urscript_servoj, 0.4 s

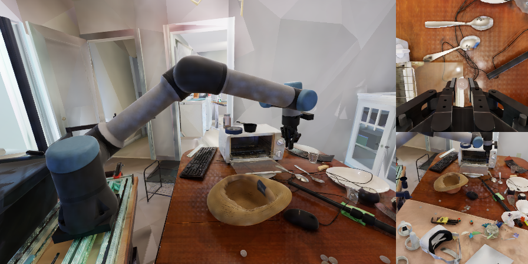R joints -180 -33 48 -109 -89 11, 853 133 188, 8 1 -100, -20 -98 -2, 18. Camera 230 -480 492, 23 93 -27, 97 -26 -5
servoj([-3.1457, -0.5797, 0.8447, -1.9106, -1.5589, 0.1989])
rq_move(202)

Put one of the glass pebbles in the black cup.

servoj([-2.9431, -0.6423, 0.7784, -1.8250, -1.5520, 0.4174])
rq_move(254)
